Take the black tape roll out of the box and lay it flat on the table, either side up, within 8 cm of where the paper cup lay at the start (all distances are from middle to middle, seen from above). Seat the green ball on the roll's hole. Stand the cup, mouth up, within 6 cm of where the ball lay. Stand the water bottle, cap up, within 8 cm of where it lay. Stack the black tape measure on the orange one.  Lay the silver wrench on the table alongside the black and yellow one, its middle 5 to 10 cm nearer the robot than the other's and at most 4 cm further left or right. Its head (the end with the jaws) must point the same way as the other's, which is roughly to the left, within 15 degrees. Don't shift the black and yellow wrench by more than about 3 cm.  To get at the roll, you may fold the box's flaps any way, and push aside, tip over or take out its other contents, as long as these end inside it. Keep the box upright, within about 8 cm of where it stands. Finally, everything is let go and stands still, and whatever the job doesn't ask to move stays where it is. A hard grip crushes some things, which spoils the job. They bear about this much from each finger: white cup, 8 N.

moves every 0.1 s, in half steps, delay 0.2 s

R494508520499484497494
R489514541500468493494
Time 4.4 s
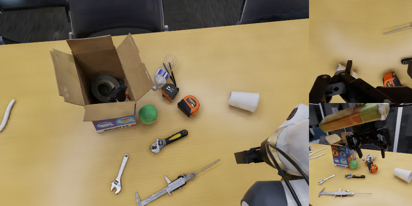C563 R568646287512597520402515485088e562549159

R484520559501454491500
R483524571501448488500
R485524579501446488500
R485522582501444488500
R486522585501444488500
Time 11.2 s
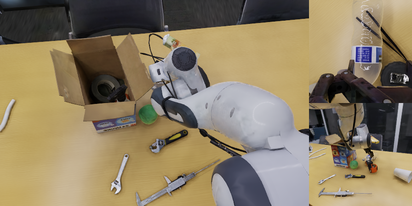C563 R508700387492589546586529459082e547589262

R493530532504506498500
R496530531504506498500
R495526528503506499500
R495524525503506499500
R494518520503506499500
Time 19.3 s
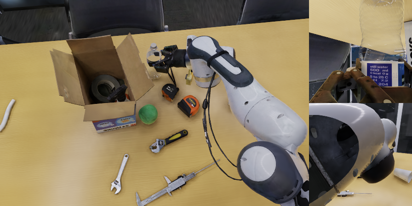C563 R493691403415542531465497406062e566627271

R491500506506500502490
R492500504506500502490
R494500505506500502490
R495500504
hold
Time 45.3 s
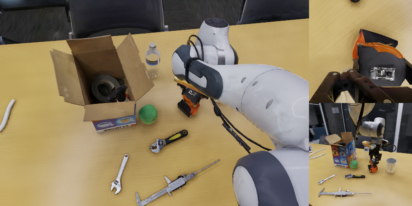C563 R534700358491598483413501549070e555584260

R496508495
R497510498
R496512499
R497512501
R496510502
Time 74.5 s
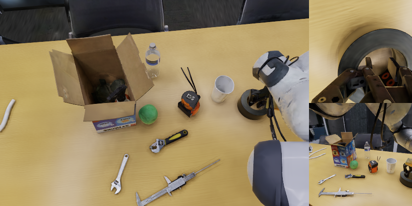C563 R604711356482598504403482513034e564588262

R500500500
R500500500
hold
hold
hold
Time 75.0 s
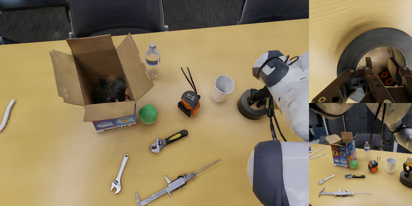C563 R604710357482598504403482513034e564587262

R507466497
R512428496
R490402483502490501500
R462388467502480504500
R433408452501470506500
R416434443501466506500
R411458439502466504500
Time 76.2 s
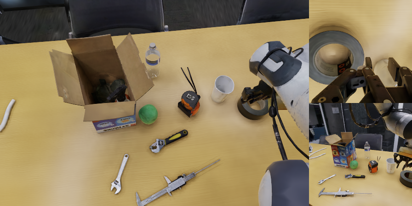C563 R584690348476597506404477484034e558568248

R424468463510466500500e507452447
R422470466512466501500
R422472469512464501500
R431474473510466500500
R428478478510466500500
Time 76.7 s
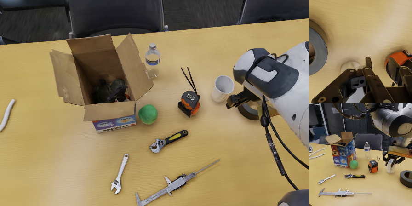C563 R567685342472596507411477462034e557561240

R424482484512464501500
R430486489513468499500
R428490495513468499500
R423492499514466500500
R430492500512468501500
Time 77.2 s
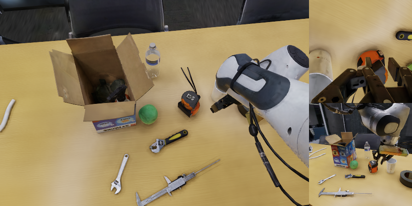C563 R553683339470595507420479443034e555557235

R425494507513468502500
R420496511515468503500
R428498514515470503500
R423502518515470503500
R420504521515468503500
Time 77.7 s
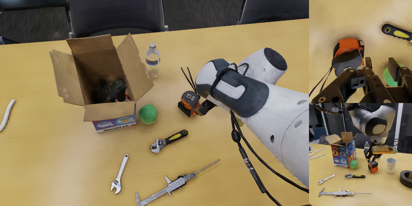C563 R535683337467594507437483424034e553557234

R425508524512470503500
R422514529513470502500
R424518538513470502500
R426520541513472502500
R446516543511480502500
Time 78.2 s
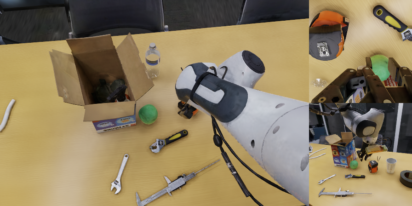C563 R521684336464593507453488413034e550557234

R454516543509484501500
R461514543508486503500
R461512543508486503500e495526535
R464512543508488503500
R470512540506490502500
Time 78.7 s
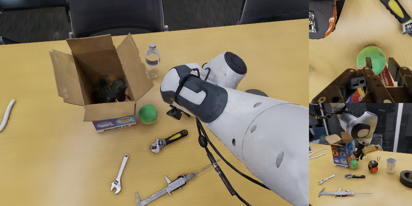C563 R511686338462592507466493406034e547559236

R479510539505492503500
R481510538503492502500
R483510539503494502500
R481510538503494502500
R485508536503494502500
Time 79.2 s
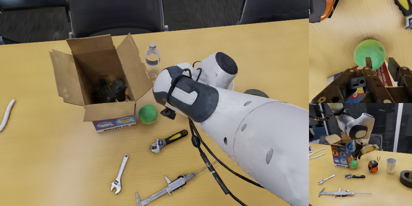C563 R505686339461592507472496404034e547560238

R489508534
R494506534
R496506534
R499506533
R499506533
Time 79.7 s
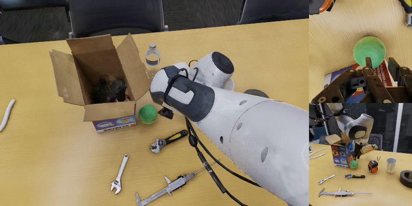C563 R504687339460592507474496403034e546561239

R500506529
R498504521
R498502511
R498500503
R498496496
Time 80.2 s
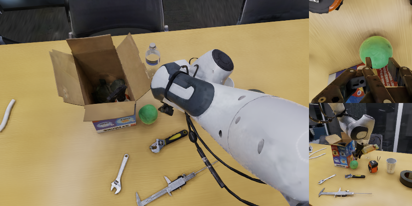C563 R504688344460591508474497403034e546563241

R499496494
R500496493
R502496494
R502496494
R502496494
R503496495
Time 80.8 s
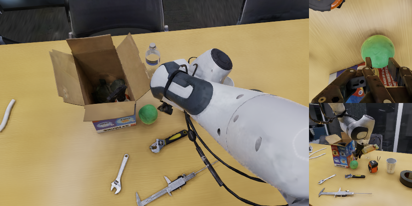C563 R503688344460591508474497403034e546564242

R503496495
R502496497
R502496497
R502496497
R502496497
R502498497
R502500497
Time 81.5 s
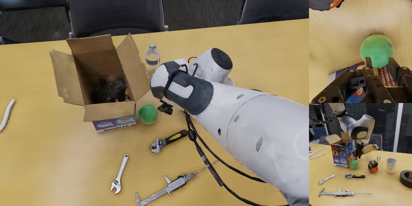C563 R503688344460591508475497403034e546564242

R502502497
R502502497
R489516495500502500540
R477530494500502500540
R466542496500502500540
R457552500501502498540
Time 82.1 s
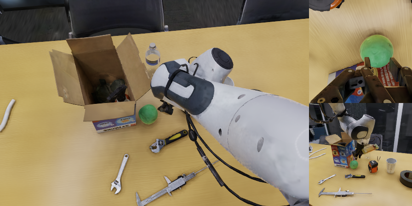C563 R503688343460591507475496403047e546564242

R452560506503504499532
R451562512504504501522
R452566518504506501513
R454568525504506501500
R458566530504506501500
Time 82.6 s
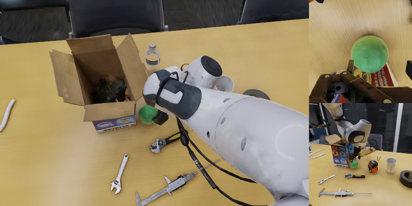C563 R497696339460592505477495403088e544567244

R462562535506506502500
R465556534506506502500
R473542532506506502500
R474536531506506502500
R475532529505506503500
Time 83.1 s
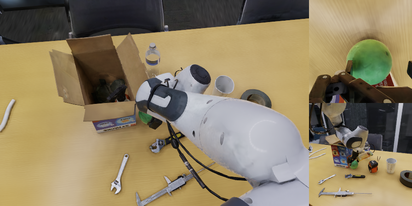C563 R493704340461592505476495403088e541571248

R475532529505504503500
R475534526505504503500
R474538524506504502500
R474542521506504502500
R475540519504504501500
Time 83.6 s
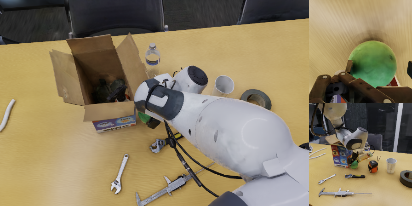C563 R492706341461592505476495403088e540573249

R478538514
R481536514
R483534510
R483532510
R484532509
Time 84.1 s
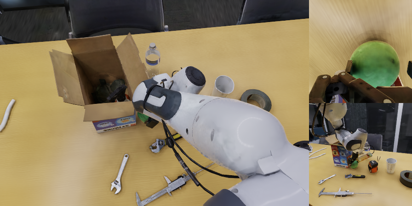C563 R491707343461592506475496403088e539575251

R486526510
R489514512
R493502510
R497492508
R502488508
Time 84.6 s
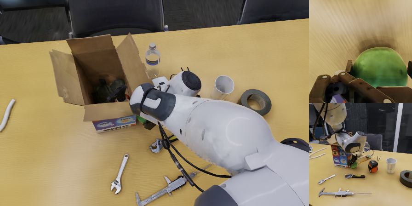C563 R488713343461592507474496404088e538578252

R504488505
R504492501
R507494497
R508496496
R506496495
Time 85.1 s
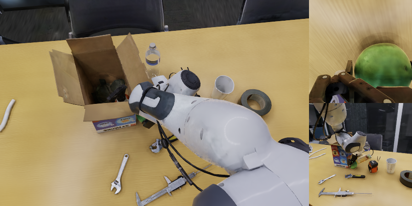C563 R488712344460591508474497404088e537578253

R506496495
R503496495
R502496494
R502496494
R501496491
R501498491
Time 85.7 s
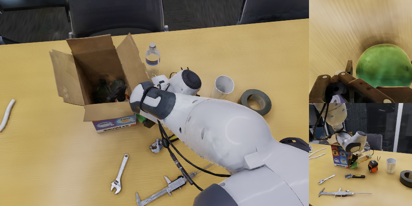C563 R488712345460591508474497404088e538578253

R500500493
R501500496
hold
hold
hold
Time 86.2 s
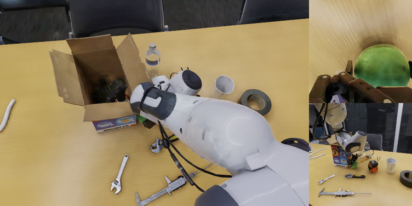C563 R489711344461592508474497404088e538578252

hold
R498500499499498502460
R498500499499498502460
R498500499499500502460
R497502501499500502460
R497504501499500502460
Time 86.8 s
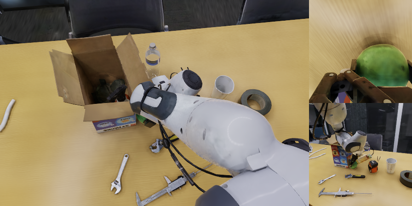C563 R489711344460591508474497403073e538577252

R497504501499500502460
R497504501499500502460
R497504501
R497504501
R497504501
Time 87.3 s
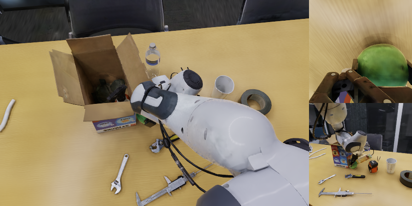C563 R489711344460591508474497404073e538577252

R497504501
R514472505
R530442509
R549410514
R564382520
R589370512502506494490
R609372499498510492490
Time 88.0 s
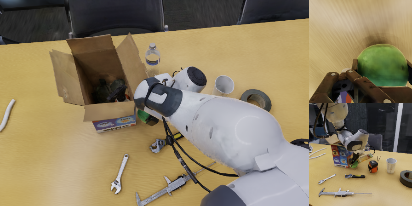C563 R493705345458591506474495403073e541574250

R616398482495516489490
R613420473493520488490
R607438467493522486490
R578454471493518488490
R577456472493520488490
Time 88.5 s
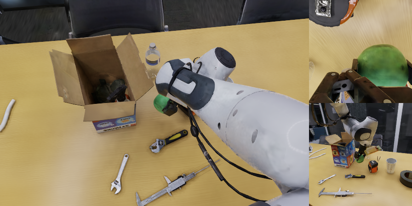C563 R509690346461592507469495405073e546566244

R580452475493520488490
R593448477495522487490
R578450481495520489490
R581448480495520489490
R584450483495522489490
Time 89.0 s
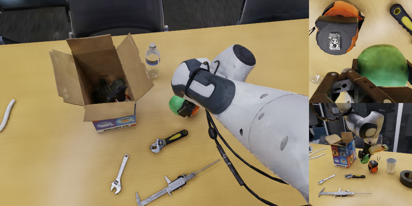C563 R525686343468594506459492409073e550561239

R594448482496524488490
R578454485497520491490
R581456488497520491490
R586458491495522489490
R597458496495524487490
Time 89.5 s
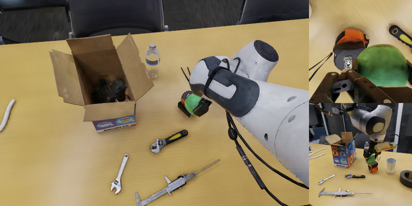C563 R539682341472596506450491414073e553558235

R580462496498520489490
R583464503498522489490
R585466507498522489490
R596466512496524488490
R579466515498520489490
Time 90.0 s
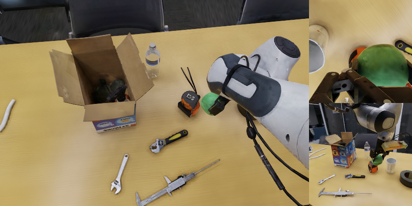C563 R554680340478597505441491419073e556557234

R582468525498522489490
R585474531497522486490e520506509
R596478536497524486490e521512519
R582482536499522487490
R583488542499522487490
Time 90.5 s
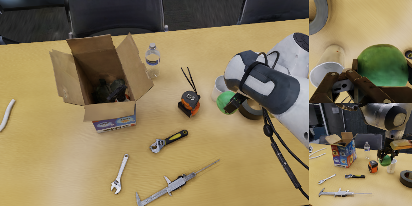C563 R567678341482598505434492426073e558557235

R584492547497522486490
R593496551496524485490
R581494548497520486490
R587494550498520484490
R590494552497522483490
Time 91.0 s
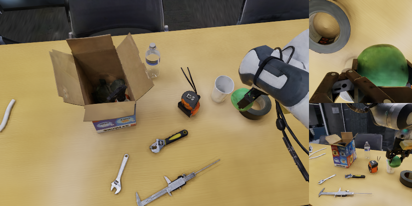C563 R581679344487599505426493433073e561560239

R601494554497524483490
R585492549498520484490
R584506547498520484490
R584520547498520484490
R578522546497518486490
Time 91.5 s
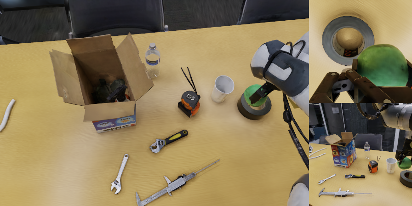C563 R596682350492600504419496442073e563566246

R561540542497514486490
R544548535498512489490
R529542532500510490490
R519538532503508492490
R515528535507508493490
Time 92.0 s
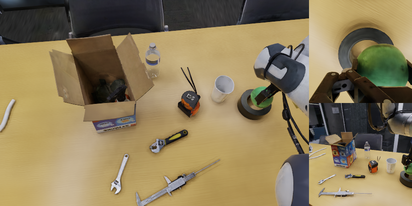C563 R605692352496600500416497446073e565573252

R515520535509508494490
R515512535509506494490
R516504533509506494490
R515504532509506494490
R515510532509506494490
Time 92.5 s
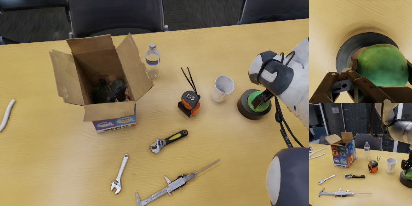C563 R605699352496600499415497447073e565577255

R515516532507506493490
R515522532507506493490
R515526532507506493490e510522514
R515526532507506493490e510522514
R516526530507504493490
R514522526506504492490
R513520523504504491490
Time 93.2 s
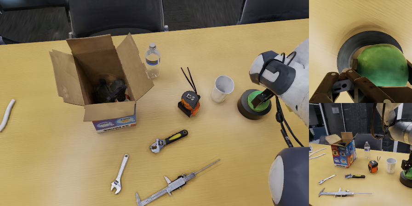C563 R605699353495600501415496447073e566577255

R513520521504504491490
R513520521504504491490
R513520521504504491490
R513520521504504491490
R513520521504504491516
R513520521504504491516
R513520521504504491516
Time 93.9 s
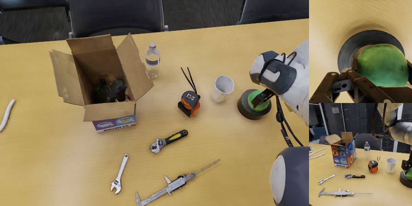C563 R605699353495600501415496447073e567578256

R513514521504504491509
R514502519503504492500
R510492514503502495500
R508486510
R505488503
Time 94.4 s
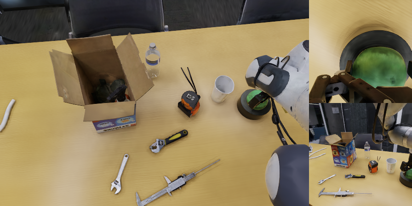C563 R606703356499600502414500448088e567580257

R504494498
R501496496
R499498494
R497460493
R496424492
